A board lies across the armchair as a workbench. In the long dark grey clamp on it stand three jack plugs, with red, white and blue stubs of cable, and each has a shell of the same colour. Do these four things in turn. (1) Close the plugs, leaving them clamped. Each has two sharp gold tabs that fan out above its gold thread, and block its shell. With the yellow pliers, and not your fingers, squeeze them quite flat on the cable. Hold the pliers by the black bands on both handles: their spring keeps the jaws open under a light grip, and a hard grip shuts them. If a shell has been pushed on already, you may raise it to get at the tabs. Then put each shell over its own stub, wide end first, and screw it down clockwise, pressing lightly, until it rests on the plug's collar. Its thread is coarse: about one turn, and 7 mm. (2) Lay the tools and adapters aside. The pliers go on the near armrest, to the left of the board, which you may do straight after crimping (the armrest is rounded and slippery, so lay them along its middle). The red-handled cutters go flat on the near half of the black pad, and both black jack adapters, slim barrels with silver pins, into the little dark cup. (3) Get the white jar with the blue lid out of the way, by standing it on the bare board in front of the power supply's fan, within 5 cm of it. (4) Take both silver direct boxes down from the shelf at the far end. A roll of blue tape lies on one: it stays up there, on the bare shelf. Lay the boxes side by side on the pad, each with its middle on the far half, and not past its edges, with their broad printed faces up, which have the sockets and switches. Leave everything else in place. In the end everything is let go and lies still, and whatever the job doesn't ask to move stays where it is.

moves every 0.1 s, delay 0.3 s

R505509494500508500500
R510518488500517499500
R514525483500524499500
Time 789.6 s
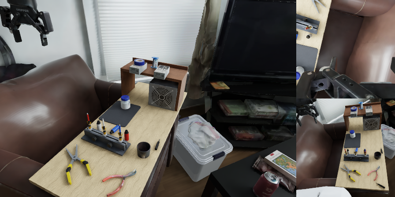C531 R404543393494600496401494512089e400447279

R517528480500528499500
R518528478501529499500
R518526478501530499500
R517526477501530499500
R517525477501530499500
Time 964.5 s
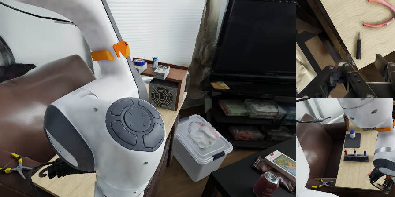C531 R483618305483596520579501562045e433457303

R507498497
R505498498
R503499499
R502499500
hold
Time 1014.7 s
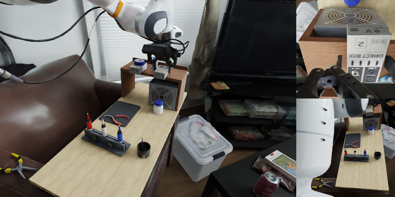C531 R522583449511596528406500535063e445494337

R500499498500500500460
R500499498500500500460
R500499498
R500499498
hold
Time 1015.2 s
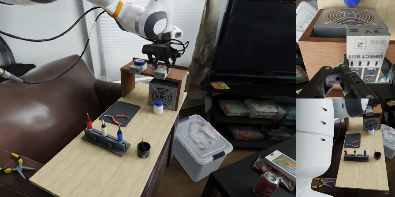C531 R521583449510595528406500535054e445494337

hold
R497479495
R493459490
R485460479
R476468468
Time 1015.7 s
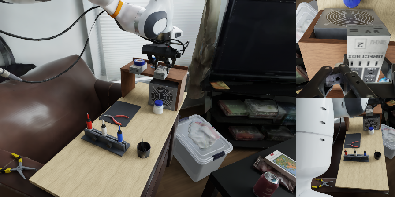C531 R521583448510596528406500535054e444491336

R469482459
R474492467
R471498466
R470500466
R467500463
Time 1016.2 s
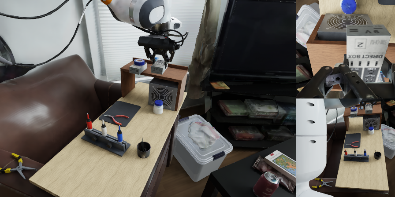C531 R516574439510596528406500535054e440480330

R474497472
R473505479500501499490
R472513486
R470522490
R472530499
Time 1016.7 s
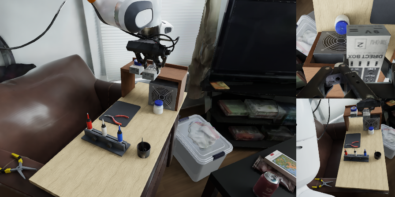C531 R506576428510596527406500535054e434470324

R476534506502503500490
R479536513502503500490
R488526516502504499490
R490529519502504499490
R490532522502503499490
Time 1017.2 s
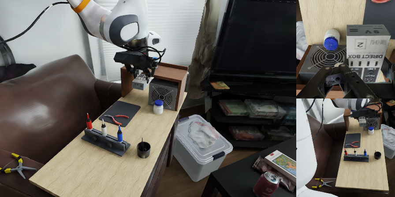C531 R495588424509596526406500534054e431469324

R487537523502503499490
R491529521502503500490
R490532522502503500490
R490533524502503500490
R489538526502504499490
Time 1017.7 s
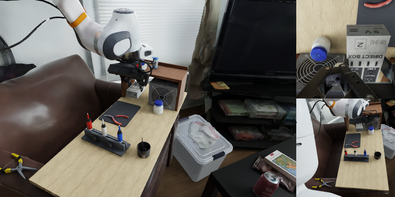C531 R489601426510596526406500534054e431473329

R493530525502504499490
R495531524502503499490
R499529522502503499490
R501528520502503499490
R503523519502503500490
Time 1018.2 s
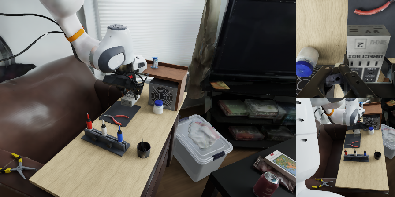C531 R483613428510596525406500535054e431479334

R503520518503503500490
R503517518503503500490
R504515517503502500490
R504514517503502500490
R505512516503502500490
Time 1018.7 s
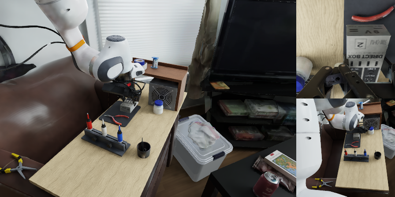C531 R482621429510596525406501535054e432484338

R505512516503502500490
R505511516502502500490
R505511516502502500490
R506508516503502500490
R506506516503502500490
